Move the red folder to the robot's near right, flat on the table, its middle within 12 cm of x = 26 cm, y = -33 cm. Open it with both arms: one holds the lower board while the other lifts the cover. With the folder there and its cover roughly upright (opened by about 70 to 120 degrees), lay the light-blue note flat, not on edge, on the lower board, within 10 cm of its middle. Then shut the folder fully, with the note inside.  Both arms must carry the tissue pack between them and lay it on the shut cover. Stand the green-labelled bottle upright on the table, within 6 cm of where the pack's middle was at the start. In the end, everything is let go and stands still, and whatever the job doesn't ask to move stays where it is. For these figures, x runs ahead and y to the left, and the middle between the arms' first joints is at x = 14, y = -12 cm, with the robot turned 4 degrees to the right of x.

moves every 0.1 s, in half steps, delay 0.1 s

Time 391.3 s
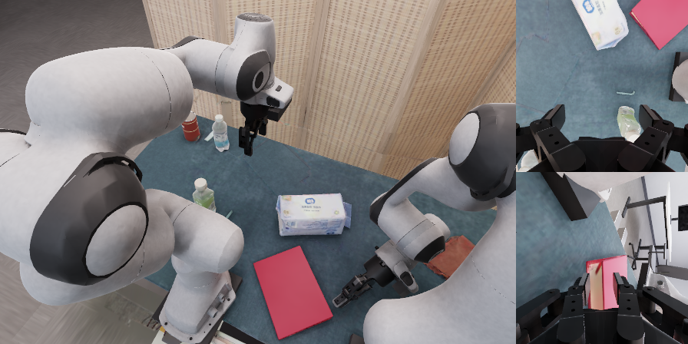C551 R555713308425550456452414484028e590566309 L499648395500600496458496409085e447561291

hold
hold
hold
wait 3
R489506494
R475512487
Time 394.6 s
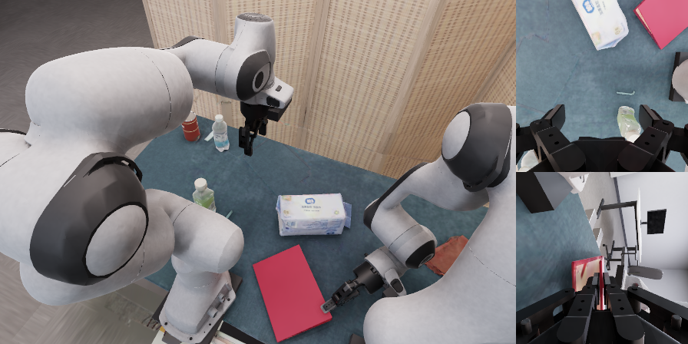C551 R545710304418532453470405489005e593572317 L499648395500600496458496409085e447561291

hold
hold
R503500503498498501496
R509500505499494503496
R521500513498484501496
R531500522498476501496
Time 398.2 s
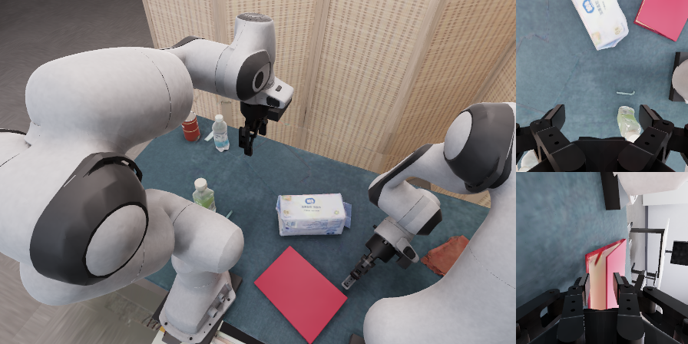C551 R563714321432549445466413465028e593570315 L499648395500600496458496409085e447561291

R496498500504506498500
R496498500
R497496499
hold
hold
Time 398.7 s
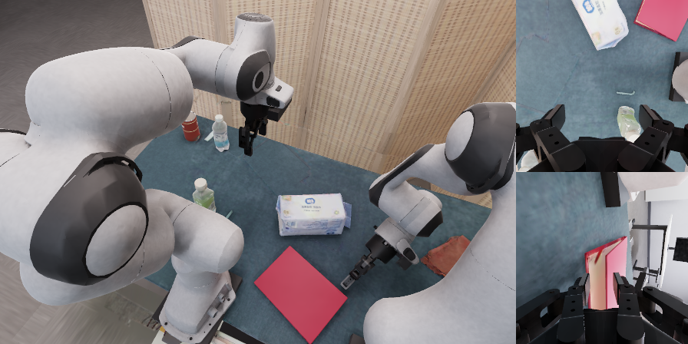C551 R563714321432550447465414464028e592570314 L499648395500600496458496409085e447561291

hold
hold
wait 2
R497510488498500501500
R494518474496500500500
R473518457
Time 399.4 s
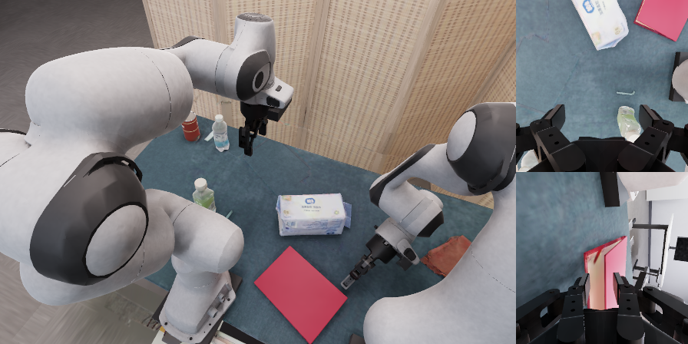C551 R562713321432550447464414464028e592569313 L499648395500600496458496409085e447561291

R455514445
R460510456
R475506471
R491504489
hold
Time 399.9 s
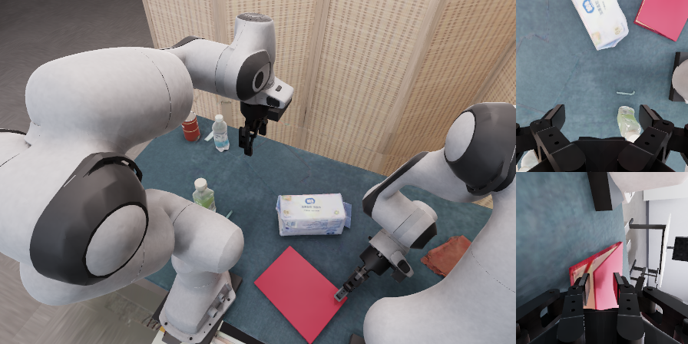C551 R557715313431549447464413466028e592569314 L499648395500600496458496409085e447561291

R502504504502498499486
R502506506500498500486
R503508507500498500475
R506508508500500500484
R502494506490500508486
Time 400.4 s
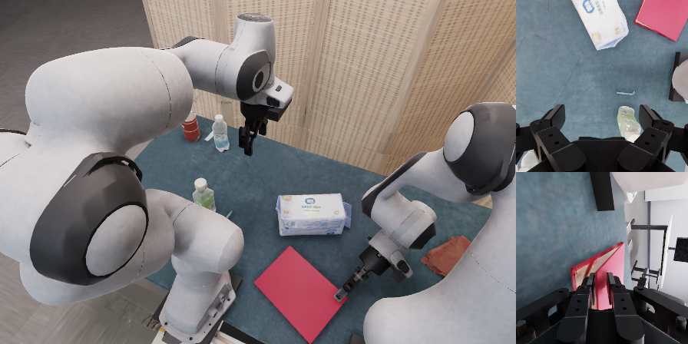C551 R557716313432550447464414465013e591569314 L499648395500600496458496409085e447561291

R502482504482500519489
R501474502475500523489
R502476499472498527490
R513490505475494519492
R521502513479490513494
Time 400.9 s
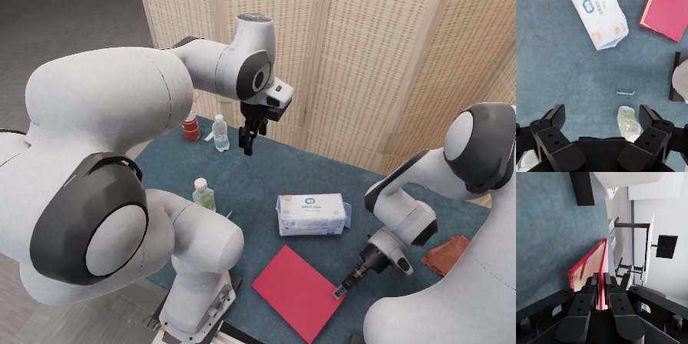C551 R554710313426538444473408472005e592570315 L499648395500600496458496409085e447561291

R534510534485478506500
R543508549488470503500
R556506572492458501500
R565504588491450499496
R587502594492446497496
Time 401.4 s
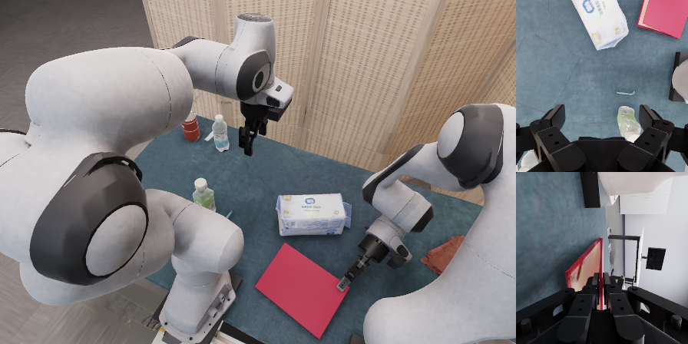C551 R558710318431534436479406472005e594575320 L499648395500600496458496409085e447561291

R606504592491446495496
R632504566490456496496
R650506541490468496496
R663508505488482497496
R667508480488490498496
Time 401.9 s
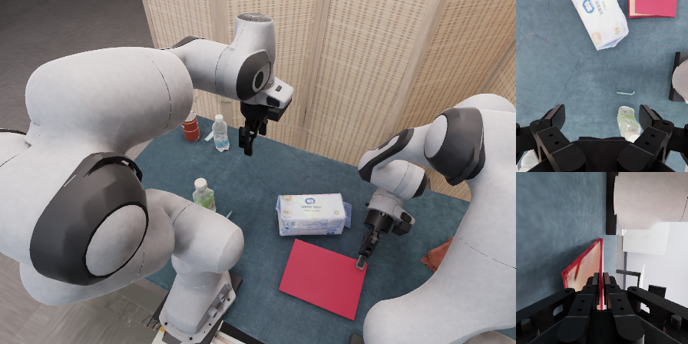C551 R576709333454537420486407465004e595581326 L499648395500600496458496409085e447561291

R668508455488498498496
R663506444490502498496
R647506442490502498496
R633504446490502498496
R604504458490500498496
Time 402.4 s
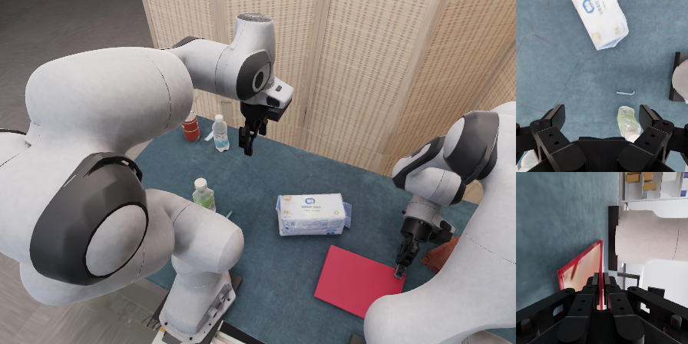C551 R600709326452537420485407466004e602583325 L499648395500600496458496409085e447561291

R578504469491498499496
R554506484497494497496 L521512489494500502500
R540508492501492493496 L545524479489500505500
R534520499515492485496 L589546458477502512492
R536532502527492478496 L627566440466502517492
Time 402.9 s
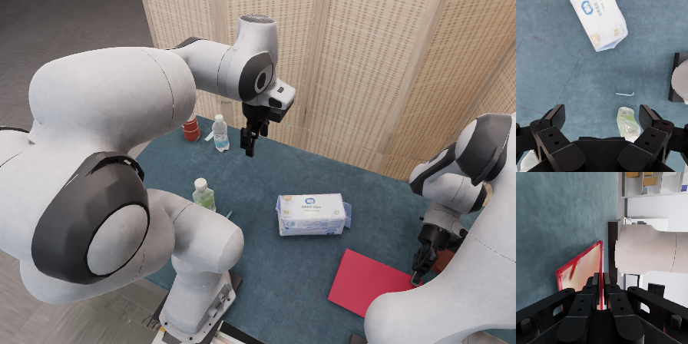C551 R610710321449537422483407467005e606582322 L501649393499600495458495409084e449560293

R536540504539492473514 L651578432459502522489
R536542502542492471505 L662584432455500523494
R533536501537492474510 L664584435454500524490
R527524493525494481500 L665584437452498525494
R522506486512494488510 L663582438452498525491
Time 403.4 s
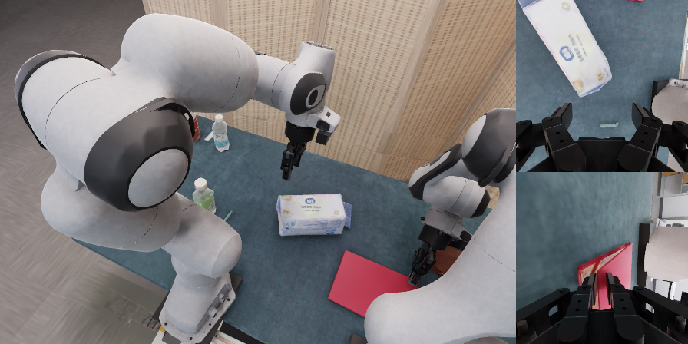C551 R612716324455557431473418449013e604577318 L523660381489597477457474413069e459554310

R520496485503494492505 L665582439452498525495
R534482508503510503511 L667584438454500524491
R549468529507524512508 L667584438454500524494
R555464522505552507515 L668584436454498526490
R561460505498574501509 L668584436453498526494
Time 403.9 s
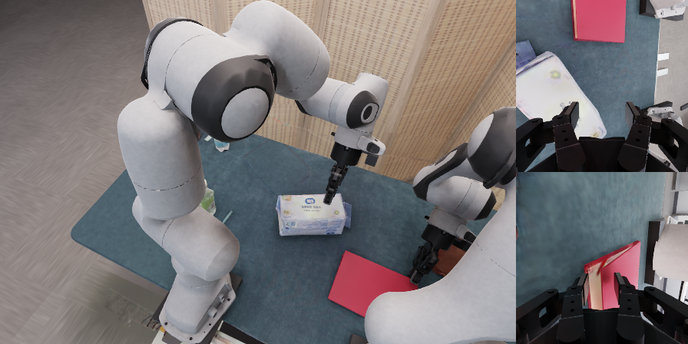C551 R614716327453564439469423444032e604574314 L554676367475584452461446426053e485559340

R556462483493588494516 L670584435453498526491
R547464472488596492509 L671586437454500526495
R526468469485600495517 L669588437454500526491
R508470468486600497510 L665590439456500525495
R489476468486600504519 L631602445462498523493
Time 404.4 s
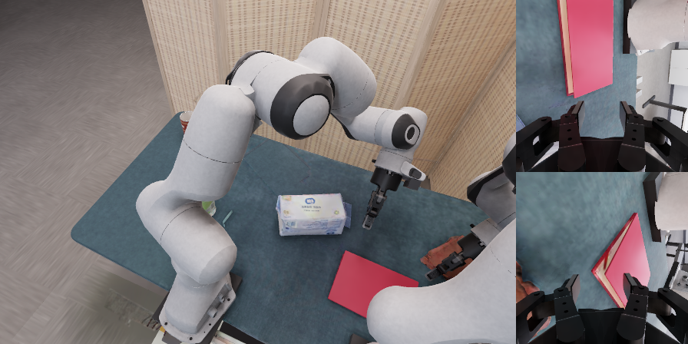C551 R624712326429565474441425470055e611572306 L581690353464564433469424443040e511581360

R478482468488600507511 L595616453467498518500
R469490472491600515521 L556604468476498515500
R468496475494598518512 L532586478481498512500
R471500482497586519515 L521554489488496507500
R477504488498572520507 L518532497493498505500
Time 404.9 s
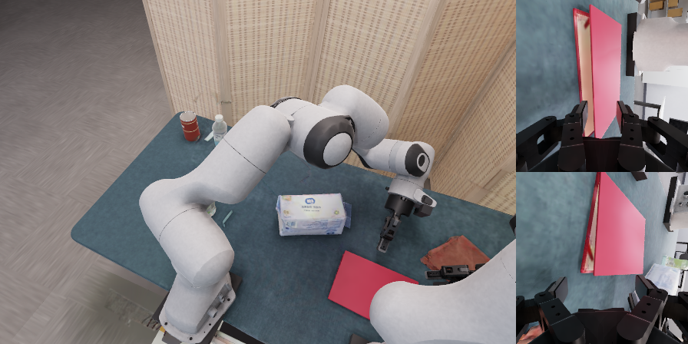C551 R620711322422559521442419511079e613568296 L593709345458549424476413457035e527608367

R487502495498546516500 L516518497
R495500498498524510500 L514512498
R500498500498510505500 L511510495
L508508494
L508506492
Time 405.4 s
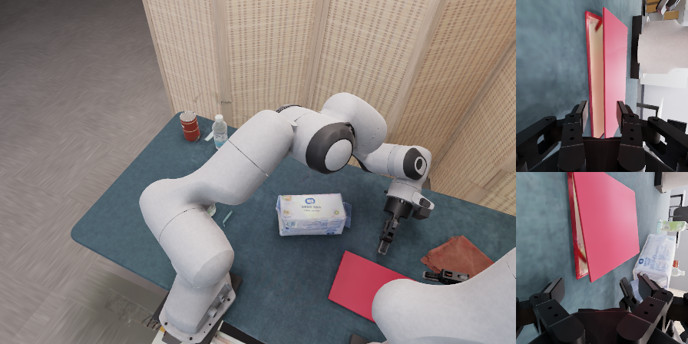C551 R618711321426554540452416524085e615567292 L594713346459548423477412458035e528613368

L506506493
L506504493
L505504496
L506504498
L504502498
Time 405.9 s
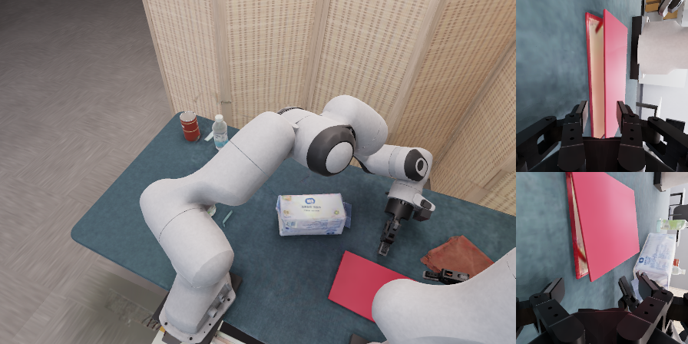C551 R618711321426554540452416525085e615567292 L595713345458547422477412459035e529615367

hold
hold
hold
hold
hold
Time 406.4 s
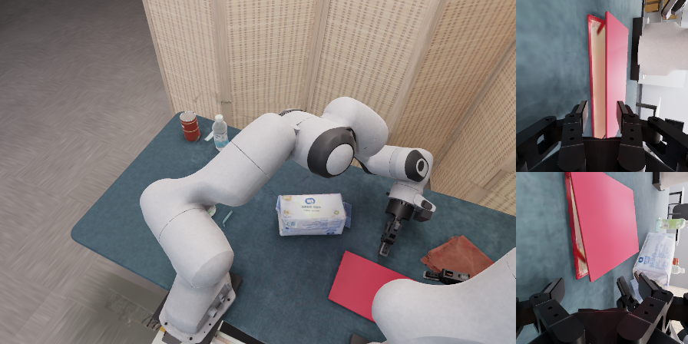C551 R618711321426554540453416526085e615567292 L595714345458547422478412459035e529616367

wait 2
R482504508500496500500 L486496488
R463506516 L475494478500498500500
R448508522 L461494464
R437508526500496500500 L451494456502496499500
R441508525 L445496452
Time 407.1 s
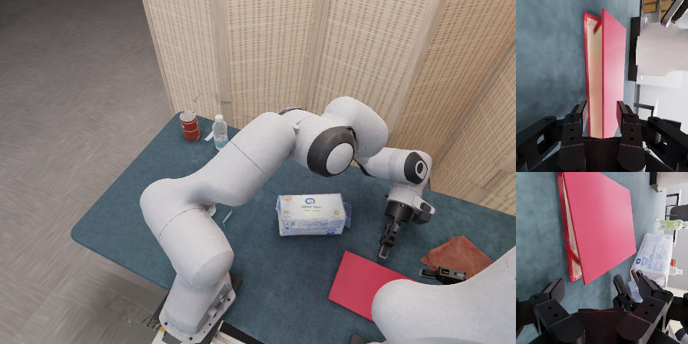C551 R615711323424552540454415525085e615568293 L594714342458545421480411460035e529614367

R448510520500496494500 L440496451503496497500
R464512513499498492500 L451498466502496495500
R477514507499500492500 L462500481501498493500
R484514503501500491500 L474500494501498493500
R489516500501500491500 L482502499501500491500
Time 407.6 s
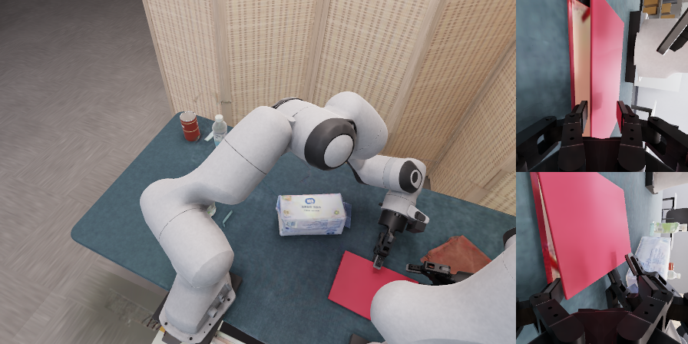C551 R608712326423551538456414525085e613568295 L588715335458545421482411458035e527607366

R489514500501500491500 L487504501501500491483
R489514500501500491500 L491506504501500491483
R490512498501498493500 L492508506501500491469
R490512498501498493500 L492510508499502492477
R490514502491502495500 L489494509499502492486
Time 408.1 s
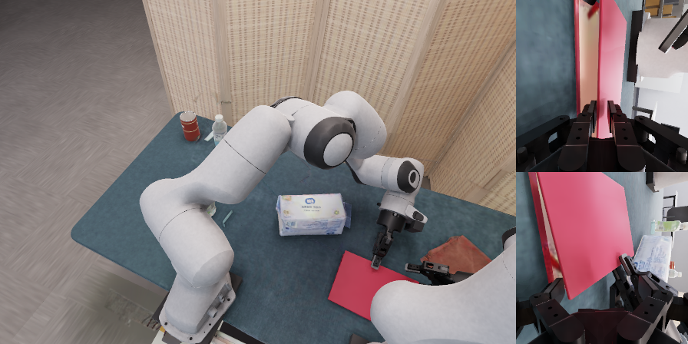C551 R607712327423551539455414525085e613568295 L587715336459546421482411458012e527607366

R492514506482506499500 L483480511500502494491
R490512508474512505500 L480464509500500494491
R492512512468514507500 L476448506500500496491
R495512513466514508500 L471436499504500494492
R495514513464514507500 L468428492506502493493
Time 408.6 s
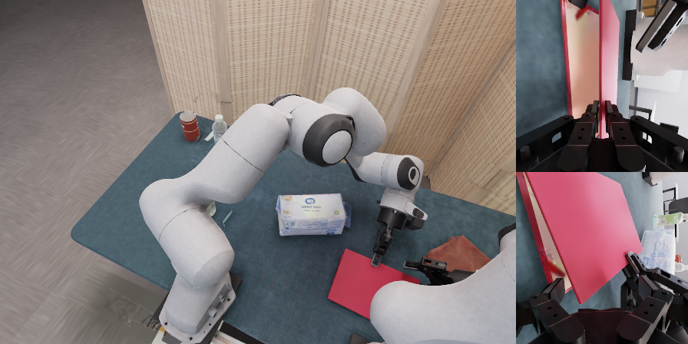C551 R607713328424553537460416537085e613568296 L587712336459545420481411459007e525604366

R495514509470510502500 L464424482522502484493
R493514503479506496500 L461422475535500479494
R491514499486502493500 L457424464549500473495
R490512498490502491500 L450422454558500469500
R490508498492502492500 L441424442563500469496
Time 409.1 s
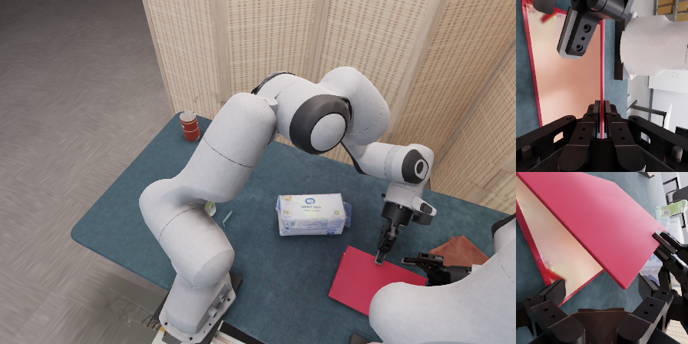C551 R607714329424556534463421549085e611567297 L585700333464558427474419448004e518587358

R490506498495502493500 L433430435567500468496
R490504498495500493500 L427440429559502471514
R490502498496500495500 L422448429552502474505
R491502499 L419460426540502481510
R494500500 L420472428532500484500
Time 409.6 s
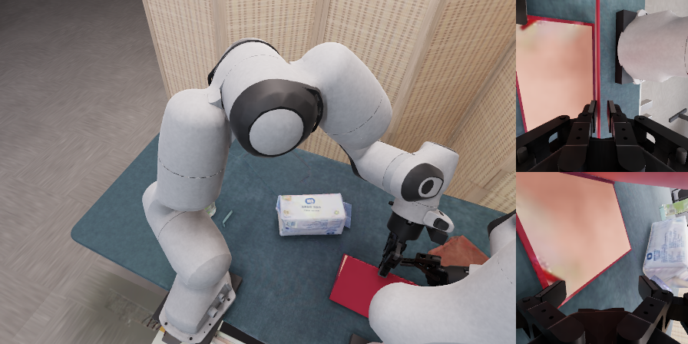C551 R606715329426558533462423550085e610567297 L581688321474582449463443427014e502565339

L423486430527498487511
L426498432525498487506
L434506445521500489508
L444510459518500492500
L460494488515500494506
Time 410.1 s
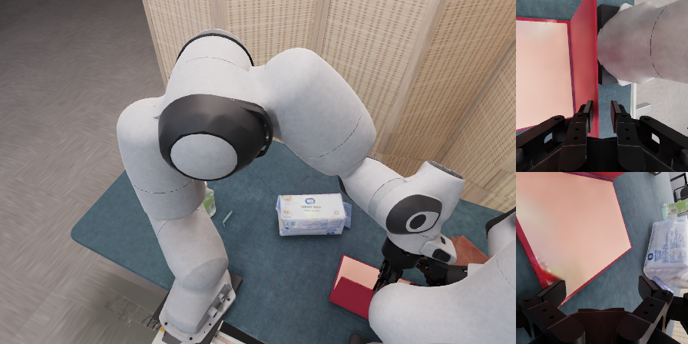C551 R605715329426559533461423551085e609566297 L572683305480590461459456420022e487557325

L474476511511500495500
L464466543510490498506
L445460566512480503500
L405480599515462511505
L371502622518450516500
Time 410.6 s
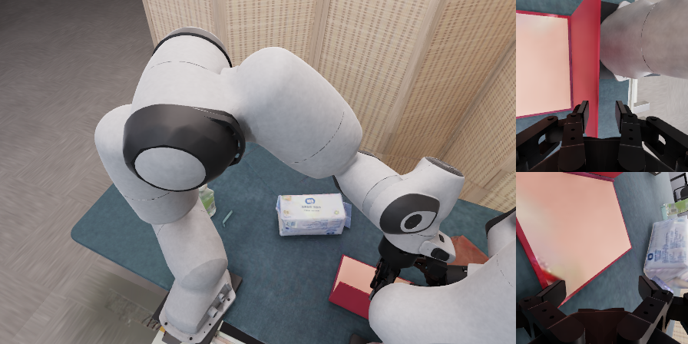C551 R605715329426559533461423551085e609566297 L569678305482592464462460417032e480555320

L345520632519442518505
L333530635519438520500
L332532632519436520500
L333532629520436522500
L337536627523440523500
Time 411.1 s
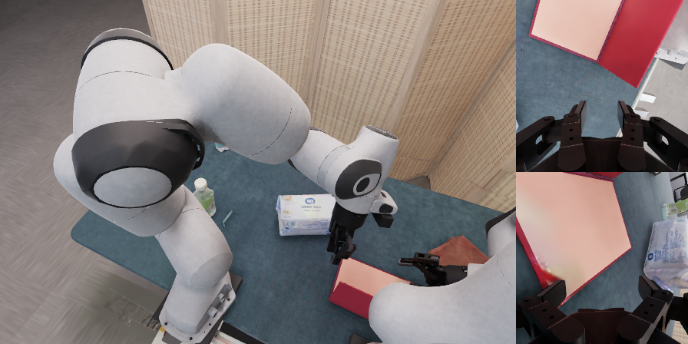C551 R605715329426559533461423551085e609566297 L546679330484592464504464407037e465554314

L339542628523442525500
L344550624521444524507
L350556624521444524507
L357566623521446524507
L361572619521448524500
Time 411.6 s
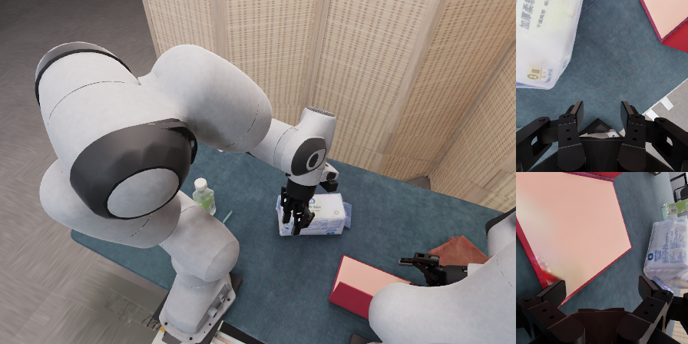C551 R605715329426559533461423551085e609566297 L521686353485593466545475414044e461554311

L367580617518450523500
L372586613516450523500
L375590611515450524500
L378592608512450523500
L393590575509460520505
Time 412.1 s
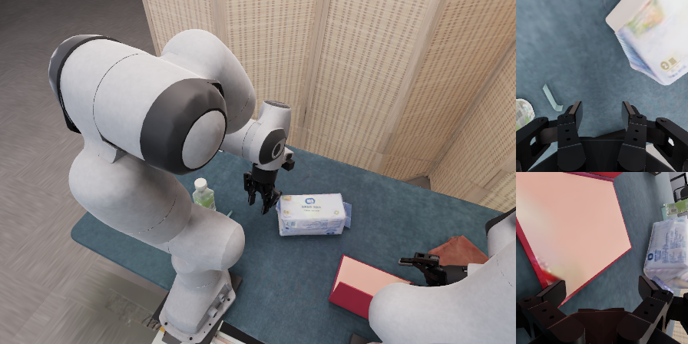C551 R605715329426559533461423551085e609566297 L498697376485594471575491435046e467553321

L409586547504470516505
L443564520503484512500
L471542503501494508500
L489524500
L494512502503506503500
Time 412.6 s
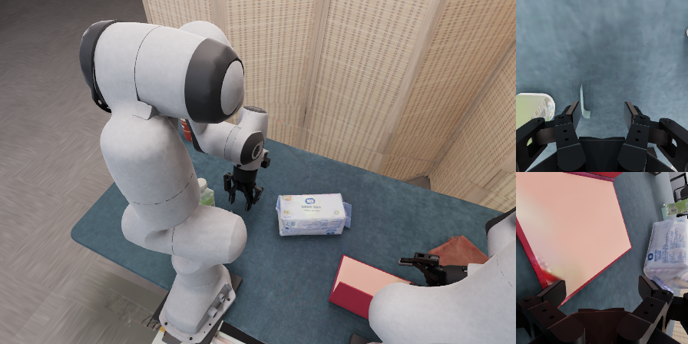C551 R605715329426559533461423551085e609566297 L485708384484594469587498450051e470555337

L494508502505506502500
L493508499505508502500
L494508496503506501500
L494508492
L494506492
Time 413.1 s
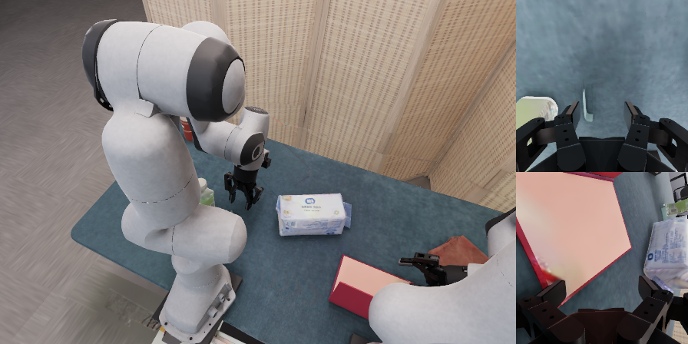C551 R605715329426559533461423551085e609566297 L485709385483594470586500448051e470555338

L495504493
L497502497
hold
hold
hold
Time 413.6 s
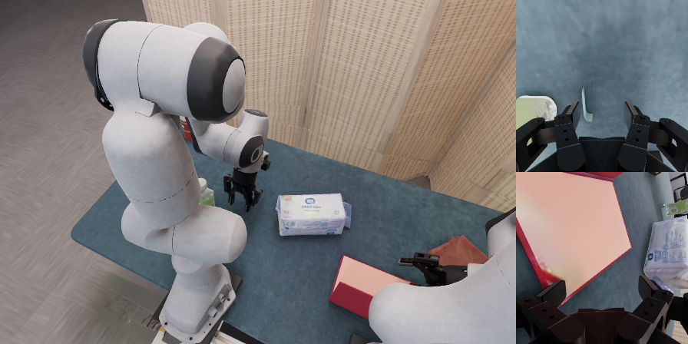C551 R605715329426559533461423551085e609566297 L484710384482594471585500448051e470555339

hold
L484504509500500500483
L468510516500500500483
L455518521500500500470
L447524524500500500478
L459536511497500499485
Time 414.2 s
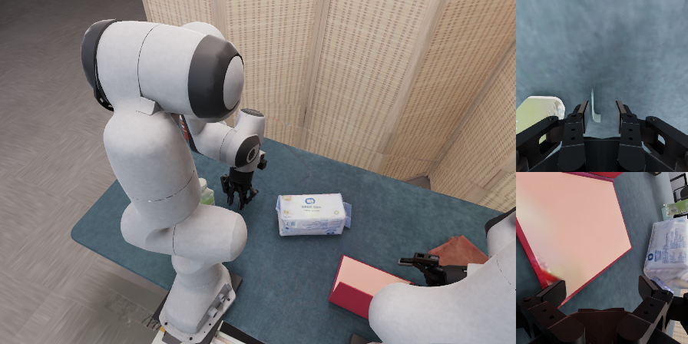C551 R605715329426559532461423551085e609566297 L480710386482594472585501448027e469555340

L473548498497502499494
L488556488
L494562481
L496548484
L496530491
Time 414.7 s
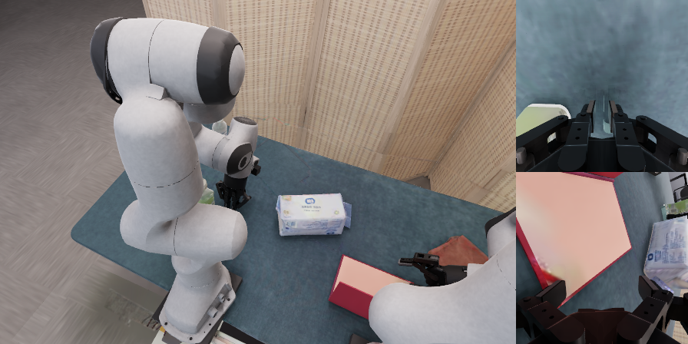C551 R605715329426559532461423551085e609566297 L476718385482594472585501447016e469557348

L497514497
L495504504
L496504506500498500484
L496504506500498500484
L497504503500498500487
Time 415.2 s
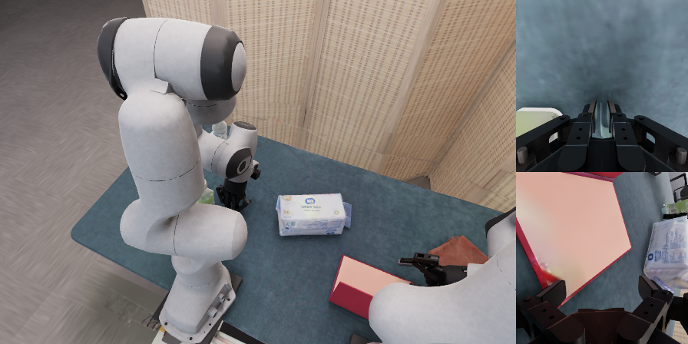C551 R605715329426559532461423551085e609566297 L476721384482594471585500447009e469559352

L499502503498498501495
L499504503
L499504503
L507494501
L513484499
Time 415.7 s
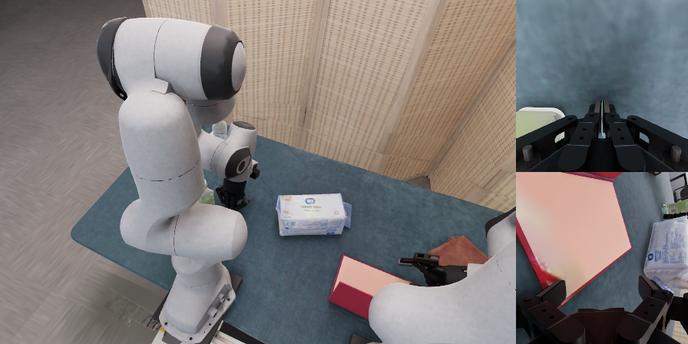C551 R605715329426559532461423551085e609566297 L475721384482594471585500448002e469559352

L519466499
L527446497
L533422497
L536402498
L526416495
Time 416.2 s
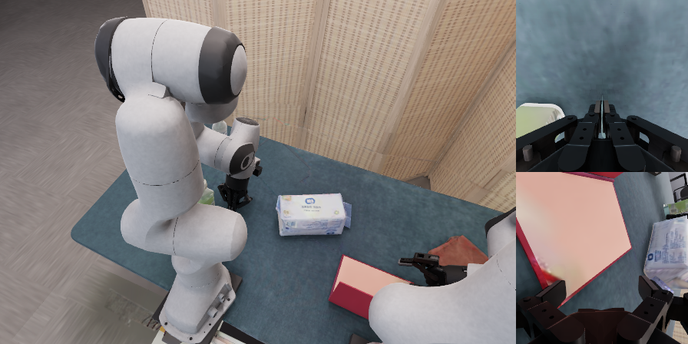C551 R605715329426559532461423551085e609566297 L478716385482594470586501449002e470557348

L517438493
L509462490
L506478482
L505486481497504497498
L504488483
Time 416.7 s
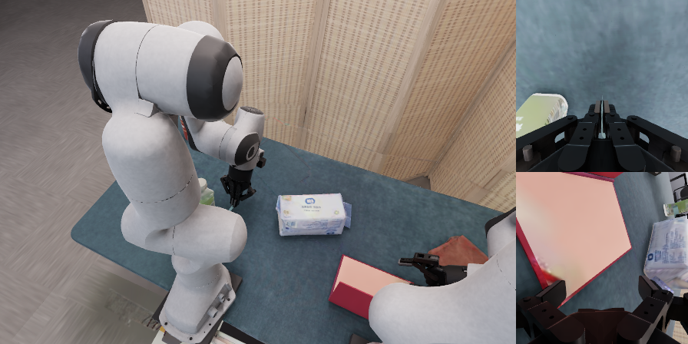C551 R605715329426559532461423551085e609566297 L480709386481594471586501449002e469555338

L502490490
L502492495
L500496500
hold
hold
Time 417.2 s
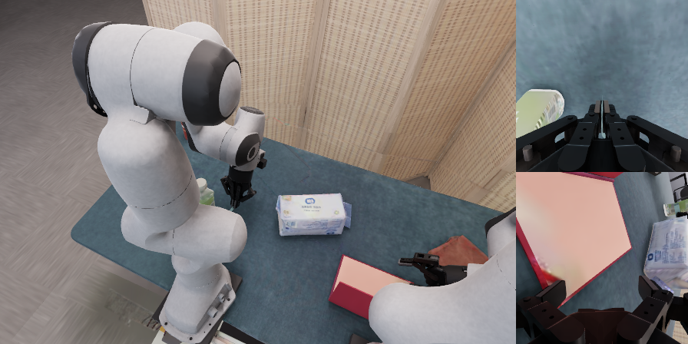C551 R605715329426559532461423551085e609566297 L481707384482594471585500448002e469554335

hold
hold
L524486490494504496498
L545472479491510493498
L590440460483520490498
L622414449479530485498
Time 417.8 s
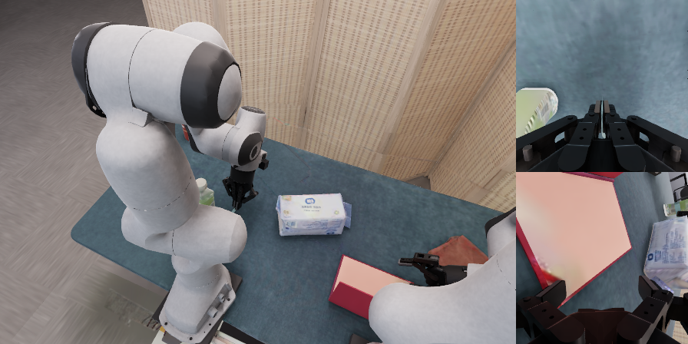C551 R605715329426559532461423551085e609566297 L484706381483593467584496446002e469554333

L645396441476536484498
L652390438475538482498
L654402437474538480498
L651416436472538479498
L651442436468538481498
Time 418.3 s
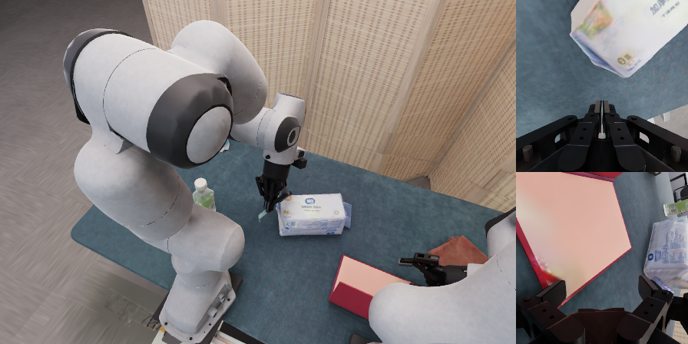C551 R605715329426559532461423551085e609566297 L511688368485588456568477431002e469553322

L653462436466538482498
L657492436464540481498
L662514436462540481498
L666534435458540483498
L670546435458540483498
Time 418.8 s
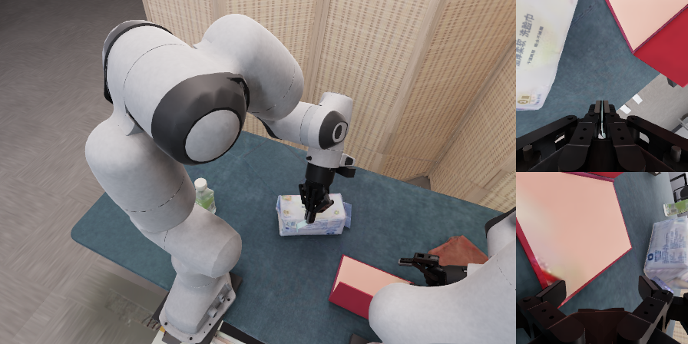C551 R605715329426559532461423551085e609566297 L539680352484582445544456422002e476555328

L673552436456540484498
L673556436456540484498
L661568445461536486498
L649580452464532487498
L621606468473524492498
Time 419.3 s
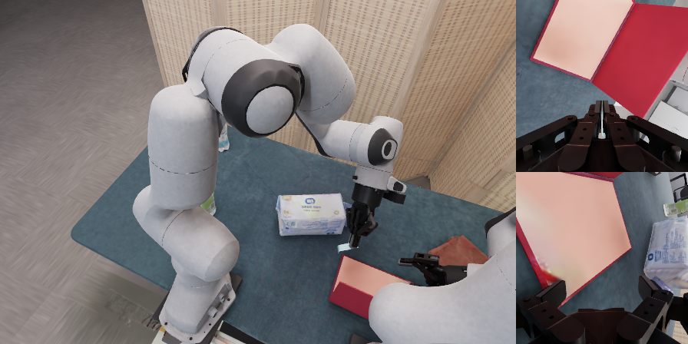C551 R605715329426559532461423551085e609566297 L567687337477570433516435426002e496565347

L595626484481518495498
L571642498488512498498
L560654507493508499498
L545632514497506499498
L536610518
